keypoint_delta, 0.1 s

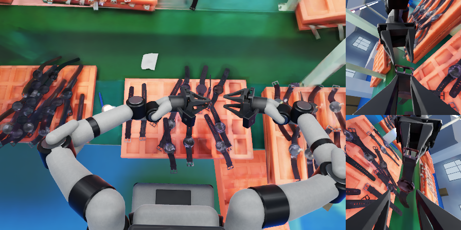R 198 957 362, -93 28 22, -11 -82 56, 39. L 125 944 352, 97 21 12, -10 80 -59, 18. Camera 1171, 1 95 31, 100 -1 0

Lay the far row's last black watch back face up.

R522475493532565487494497518 L518498512489525499496533487
